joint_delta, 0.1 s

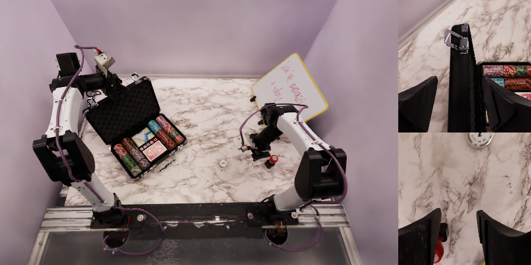R joints 5 88 65 -76 -27 -110, 230 -237 96, -18 45 -88, 93 37 0, 47. L joints 14 102 97 -37 58 36, 462 287 261, 59 -72 -37, -77 -64 2, 60. Camera -135 12 889, 51 -3 -86, -2 -100 2

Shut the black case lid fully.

R500500500500500500499 L464422364580429519499
